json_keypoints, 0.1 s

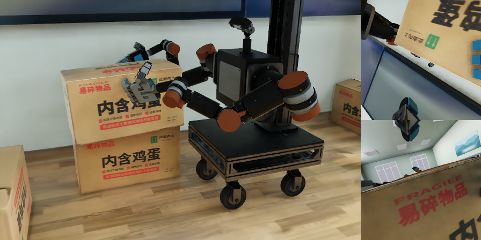R 457 -495 731, -10 99 11, -59 -14 80, 142, tips -101 -34 150, -171 -209 120, -143 -230 116, -112 -247 115. L 516 -87 723, -59 -72 37, 29 -61 -74, 141, tips -104 36 147, -155 201 129, -123 216 130, -94 233 128. Camera 938 1619 1111, -32 -88 -34, -94 34 0
{"right": {"points": [468.6, -613.7, 718.1, 504.5, -483.3, 666.3, 409.4, -506.5, 795.4], "thumb": [-101.4, -33.7, 149.6], "index": [-170.6, -209.1, 119.8], "middle": [-142.7, -229.8, 115.6], "ring": [-112.0, -246.6, 115.1]}, "left": {"points": [587.3, -1.4, 679.0, 538.9, -136.7, 663.8, 493.1, -38.0, 782.2], "thumb": [-104.4, 35.6, 147.0], "index": [-154.7, 201.3, 129.3], "middle": [-123.2, 215.7, 129.7], "ring": [-93.7, 233.0, 127.6]}}

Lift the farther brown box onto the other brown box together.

{"right": {"points": [464.9, -621.5, 717.6, 500.5, -491.0, 665.9, 405.5, -514.5, 795.0], "thumb": [-101.7, -34.2, 149.5], "index": [-171.2, -209.8, 119.1], "middle": [-143.1, -230.2, 115.1], "ring": [-112.2, -246.9, 114.8]}, "left": {"points": [583.5, -10.6, 677.2, 535.3, -146.9, 660.5, 488.7, -45.9, 781.7], "thumb": [-104.5, 35.5, 147.0], "middle": [-123.0, 215.3, 130.0], "ring": [-94.0, 233.5, 127.4]}}
